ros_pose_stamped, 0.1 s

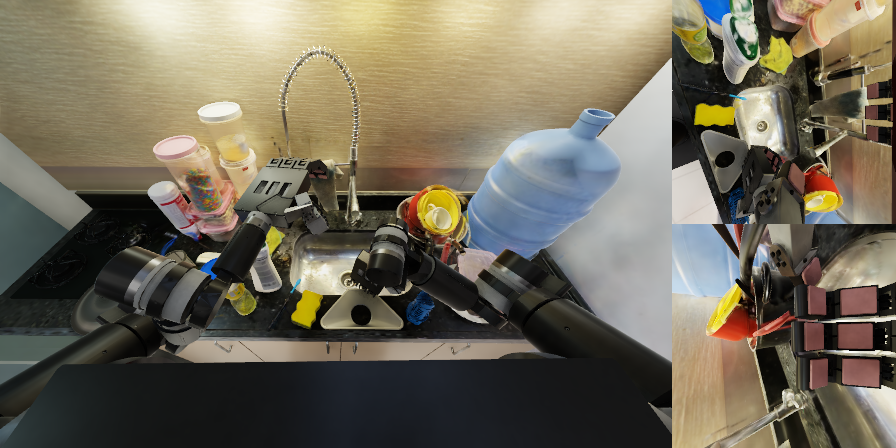R 510 -202 68, -9 -77 -64, 69 41 -59, 0, tips -17 95 156, -21 82 113, -26 101 90, -23 120 66. L 496 53 330, 30 -91 -28, -86 -39 32, 117, tips -33 -92 164, 54 -218 212, 49 -244 186, 46 -262 153. Base. Camera 110 2 724, 67 -1 -75, -1 -100 0
right_pose: {position: {x: 0.5101, y: -0.2018, z: 0.0684}, orientation: {x: 0.356, y: 0.832, z: -0.408, w: 0.122}}
right_gripper: {position: 0.0000}
right_thumb: {thumb_x: -0.0173, thumb_y: 0.0950, thumb_z: 0.1559}
right_index: {index_x: -0.0212, index_y: 0.0816, index_z: 0.1129}
right_middle: {middle_x: -0.0257, middle_y: 0.1005, middle_z: 0.0896}
right_ring: {ring_x: -0.0228, ring_y: 0.1202, ring_z: 0.0663}
left_pose: {position: {x: 0.4964, y: 0.0534, z: 0.3305}, orientation: {x: 0.719, y: -0.349, z: 0.420, w: 0.430}}
left_gripper: {position: 0.1172}
left_thumb: {thumb_x: -0.0332, thumb_y: -0.0917, thumb_z: 0.1639}
left_index: {index_x: 0.0543, index_y: -0.2182, index_z: 0.2119}
left_middle: {middle_x: 0.0491, middle_y: -0.2442, middle_z: 0.1862}
left_ring: {ring_x: 0.0463, ring_y: -0.2615, ring_z: 0.1534}
base: {forward: 0.0000, left: 0.0000, turn_left: 0.000}

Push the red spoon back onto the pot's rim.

right_pose: {position: {x: 0.5131, y: -0.2034, z: 0.0681}, orientation: {x: 0.355, y: 0.832, z: -0.409, w: 0.122}}
right_thumb: {thumb_x: -0.0177, thumb_y: 0.0948, thumb_z: 0.1562}
right_index: {index_x: -0.0211, index_y: 0.0816, index_z: 0.1128}
right_middle: {middle_x: -0.0256, middle_y: 0.1005, middle_z: 0.0895}
right_ring: {ring_x: -0.0223, ring_y: 0.1200, ring_z: 0.0661}
left_pose: {position: {x: 0.4965, y: 0.0536, z: 0.3305}, orientation: {x: 0.719, y: -0.349, z: 0.420, w: 0.429}}
left_thumb: {thumb_x: -0.0334, thumb_y: -0.0916, thumb_z: 0.1639}
left_index: {index_x: 0.0543, index_y: -0.2183, index_z: 0.2120}
left_middle: {middle_x: 0.0490, middle_y: -0.2443, middle_z: 0.1862}
left_ring: {ring_x: 0.0463, ring_y: -0.2616, ring_z: 0.1535}
